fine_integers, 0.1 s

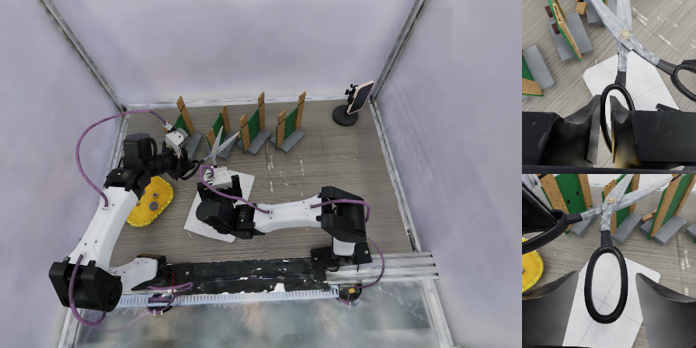R 241 75 190, 97 14 -20, 13 -99 -5, 69. L 307 159 218, 53 -66 -53, -77 -64 2, 10. Camera -154 -35 977, 46 -3 -89, -11 -99 -2
24122,7507,19026,-23368,-975,-19082,6905,30655,15916,21850,22020,-10283,12055,953

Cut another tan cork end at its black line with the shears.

23867,6829,19262,-23244,-697,-19066,6988,30277,15179,20367,22127,-10371,11426,0
